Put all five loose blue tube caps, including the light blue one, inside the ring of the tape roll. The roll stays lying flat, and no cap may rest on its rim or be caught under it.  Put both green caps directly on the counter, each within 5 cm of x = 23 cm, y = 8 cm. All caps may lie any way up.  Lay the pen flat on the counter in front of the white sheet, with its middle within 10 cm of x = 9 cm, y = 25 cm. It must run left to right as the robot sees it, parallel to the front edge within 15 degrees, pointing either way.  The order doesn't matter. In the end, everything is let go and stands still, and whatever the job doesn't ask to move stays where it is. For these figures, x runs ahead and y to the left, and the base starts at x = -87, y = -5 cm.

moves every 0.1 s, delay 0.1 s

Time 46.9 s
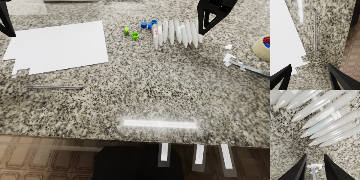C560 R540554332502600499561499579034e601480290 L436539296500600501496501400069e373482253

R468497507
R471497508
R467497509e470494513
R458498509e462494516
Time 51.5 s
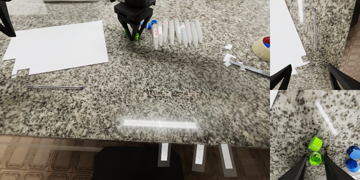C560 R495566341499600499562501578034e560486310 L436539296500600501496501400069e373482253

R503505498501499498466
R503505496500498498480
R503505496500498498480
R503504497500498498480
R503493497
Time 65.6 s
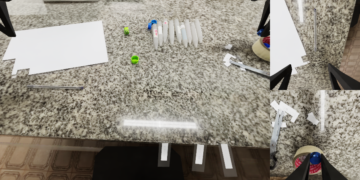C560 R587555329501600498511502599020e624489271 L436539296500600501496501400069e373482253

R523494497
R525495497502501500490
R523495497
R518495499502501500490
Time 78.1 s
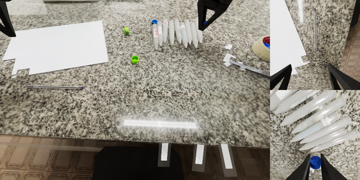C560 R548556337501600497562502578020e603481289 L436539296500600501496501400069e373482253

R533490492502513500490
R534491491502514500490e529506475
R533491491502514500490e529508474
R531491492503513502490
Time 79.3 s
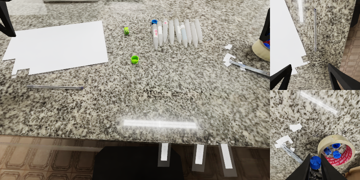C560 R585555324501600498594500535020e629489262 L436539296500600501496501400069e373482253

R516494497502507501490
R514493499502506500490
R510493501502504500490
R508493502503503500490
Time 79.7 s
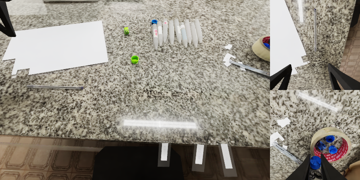C560 R589556321500600497596501529020e631491258 L436539296500600501496501400069e373482253

R510493502503504500490
R511494501502504500490
R511494501502504500490
R511494502502504500490
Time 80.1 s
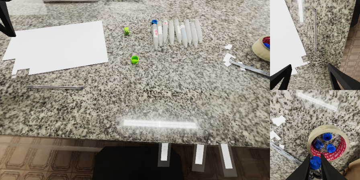C560 R592556321500600497596500527020e632492257 L436539296500600501496501400069e373482253

R511493502503504500490
R508493503503503500490
R505492503502502500490
R504492504
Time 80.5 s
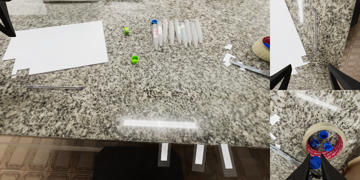C560 R593557320500600497597500525020e633493255 L436539296500600501496501400069e373482253

R504492504
R504492504e502502497
R504492504502502500490
R502494505503502501490
R502498502
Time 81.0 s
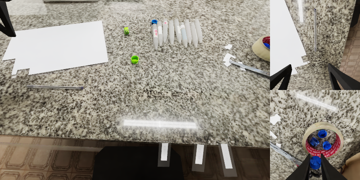C560 R594555320501600499597500525020e633493255 L436539296500600501496501400069e373482253

R501499500
hold
hold
hold
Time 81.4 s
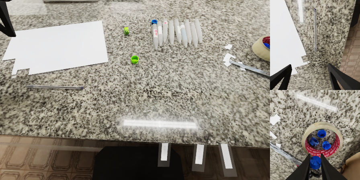C560 R594555321500600499597500524020e634493254 L436539296500600501496501400069e373482253

hold
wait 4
R501505499
R503510498
R503514496
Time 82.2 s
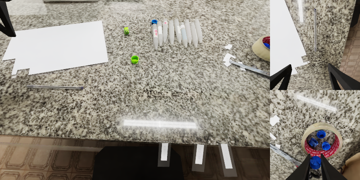C560 R595556321500600500597500523020e634494254 L436539296500600501496501400069e373482253

R502515497
R500514497
R499512496
R499507496498499500514
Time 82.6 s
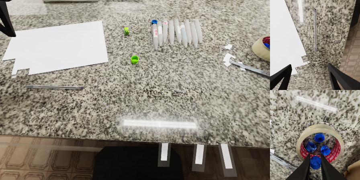C560 R595560321500600500597500522020e634495254 L436539296500600501496501400069e373482253

R499504496498498500506
R499503497499499500505
R499503497
R499503497
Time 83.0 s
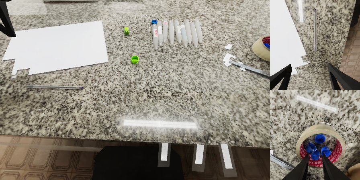C560 R595561321500600500597500523026e634495254 L436539296500600501496501400069e373482253

R499503497
R500494501
R502485504
R490479511
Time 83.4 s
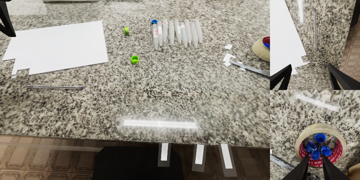C560 R596561319501600497597500524026e634495256 L436539296500600501496501400069e373482253

R477474517502500500500
R475477516502497499500
R470483515503497500500
R466489513
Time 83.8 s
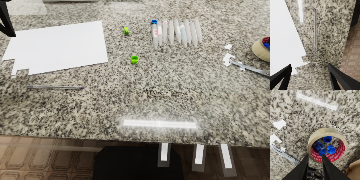C560 R588556323500600497597500523026e630491261 L435539296500600501496501400069e373482253

R459491513501496500500
R470495507500495499500
R471498505500496499500
R465498507
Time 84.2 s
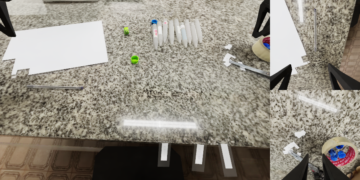C560 R578554327501600499597500524026e624487269 L435539296500600501496501400069e373482253

R455497508500495500500
R467496505500495500500
R470497505500497500500e479487519
R465498506500498501500e475487522
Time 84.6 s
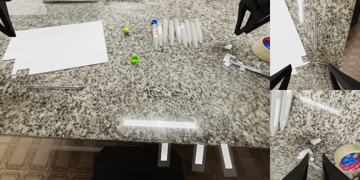C560 R566554329499600499597501525026e617485278 L435539296500600501496501400069e373482253

R458496509500495498500
R472495507500497499500
R472496508
R467497510500500501500
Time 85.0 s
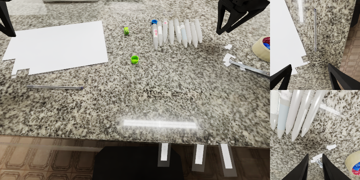C560 R555554330501600498596499529026e609482285 L435539296500600501496501400069e373482253

R457497512501497501500
R470496509
R473496509500499500500
R467497511500500501500
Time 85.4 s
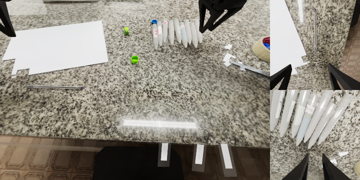C560 R544554333501600499595499531026e601481292 L435539296500600501496501400069e373482253

R455497512
R469497507
R472496509500499500500
R467496511500499501500
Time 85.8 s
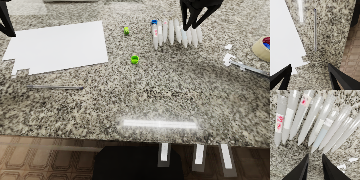C560 R533554336502600499595499532026e591482298 L435539296500600501496501400069e373482253

R456497511e466507521
R468497506e477507515
R470498509501499501500
R466495511501499500500
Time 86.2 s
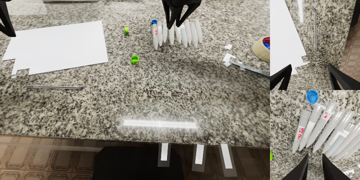C560 R522555338501600498594499534026e582483303 L435539296500600501496501400069e373482253

R455496511
R468497507
R471498508500499501500
R467497511
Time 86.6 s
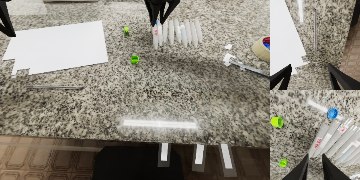C560 R511554341502600499593498536026e571484307 L435539296500600501496501400069e373482253

R458498510
R467498506
R475500506500499502500
R477501507
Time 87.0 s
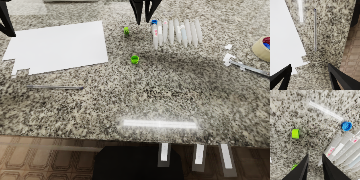C560 R500555343502600499593499537026e562485309 L435539296500600501496501400069e373482253

R476502506
R475501503501498501500
R480500504
R487498503
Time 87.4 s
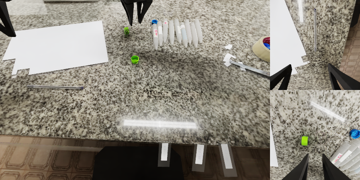C560 R494557344501600498593499538026e558487311 L436539296500600501496501400069e373482253

R488499503
R487500503
R485502503
R485502502
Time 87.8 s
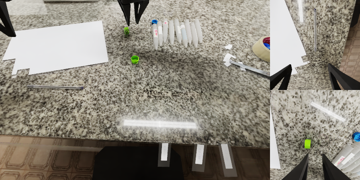C560 R492558345501600498593499538026e555487311 L436539296500600501496501400069e373482253

R486501503
R488500503
R490499502
R492498501
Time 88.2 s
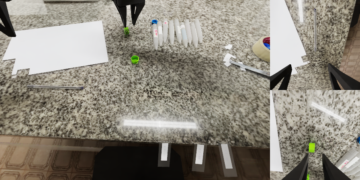C560 R490559346501600498593500538026e553488311 L436539296500600501496501400069e373482253

R493497502
R493498501
R494498500
R496498500
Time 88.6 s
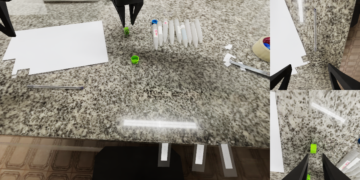C560 R489559346501600499593500538026e552488311 L436539296500600501496501400069e373482253

R498499501
hold
hold
hold
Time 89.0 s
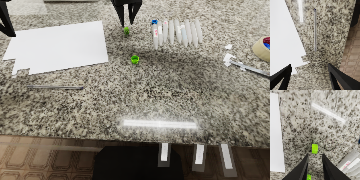C560 R489558346501600499593500538026e552489312 L436539296500600501496501400069e373482253

R501504499500498500500
R501509498500496500500
R503513497499497499500
R504515498
R504512499
